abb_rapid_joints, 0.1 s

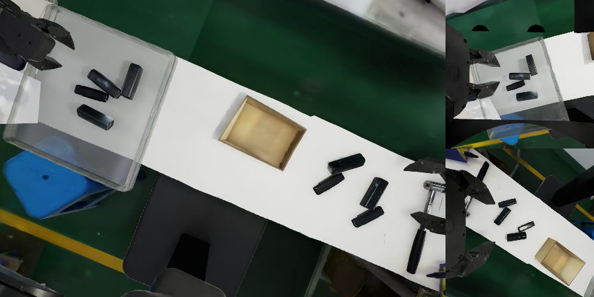R joints -30 -67 24 -89 3 -21 103, 410 -392 130, -12 16 -98, 83 56 -1, 104. L joints 41 94 37 -94 1 -7 -83, 384 496 144, 0 0 -100, -96 27 0, 46. Camera 358 64 718, -5 -1 -100, 39 -92 -1
T_ROB_R: MoveAbsJ [-30.4,-67.4,23.6,-89.1,3.3,-20.9,103.3], vmax, fine, tool0;
T_ROB_R: g_MoveTo 104.2;
T_ROB_L: MoveAbsJ [41.3,94.2,37.5,-93.8,1.2,-7.5,-82.8], vmax, fine, tool0;
T_ROB_L: g_MoveTo 46.1;

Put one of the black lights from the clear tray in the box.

T_ROB_R: MoveAbsJ [-35.7,-67.1,28.9,-89.0,8.2,-40.2,103.4], vmax, fine, tool0;
T_ROB_R: g_MoveTo 62.0;
T_ROB_L: g_MoveTo 45.5;
